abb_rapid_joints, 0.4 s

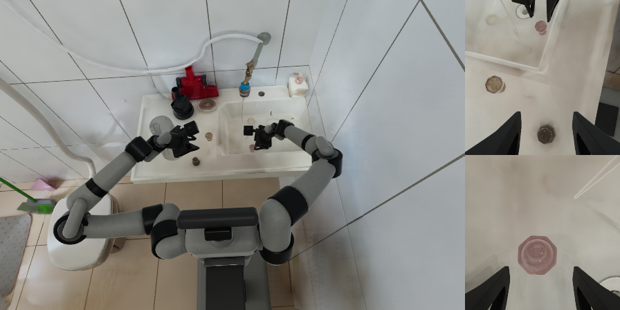R joints -69 42 -84 -76 32 11 -48, 482 -153 -44, 4 42 -91, 100 -9 0, 49. L joints 32 102 87 -145 92 47 -40, 359 106 191, 29 -62 -73, -95 -29 -13, 39. Camera -142 -41 1028, 47 1 -88, -3 -100 -2
T_ROB_R: MoveAbsJ [-69.1,42.0,-83.9,-75.5,32.0,10.9,-47.5], vmax, fine, tool0;
T_ROB_R: g_MoveTo 49.0;
T_ROB_L: MoveAbsJ [32.0,102.2,86.5,-145.4,92.2,46.9,-40.3], vmax, fine, tool0;
T_ROB_L: g_MoveTo 38.7;

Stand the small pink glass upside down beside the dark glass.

T_ROB_R: MoveAbsJ [-65.0,38.4,-83.2,-72.5,30.5,10.5,-45.5], vmax, fine, tool0;
T_ROB_R: g_MoveTo 49.6;
T_ROB_L: MoveAbsJ [34.8,97.2,85.5,-143.2,86.7,35.3,-44.0], vmax, fine, tool0;
T_ROB_L: g_MoveTo 39.7;
